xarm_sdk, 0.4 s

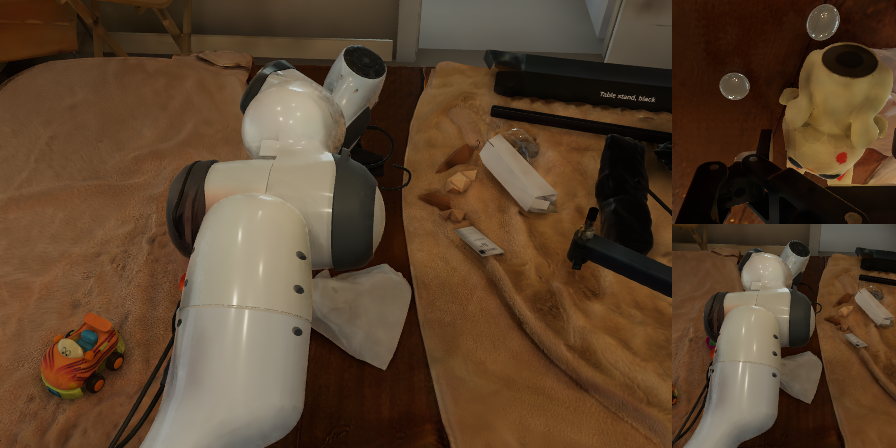R 789 -302 33, 42 16 -90, 7 98 20, 89. Camera -206 -37 892, 68 -21 -70, -31 -95 -2
arm.set_servo_cartesian([789.5, -301.6, 32.8, 167.3, 23.4, 170.9])
arm.set_gripper_position(847)

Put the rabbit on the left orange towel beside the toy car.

arm.set_servo_cartesian([796.5, -305.1, 24.5, 166.5, 25.5, 171.3])
arm.set_gripper_position(324)
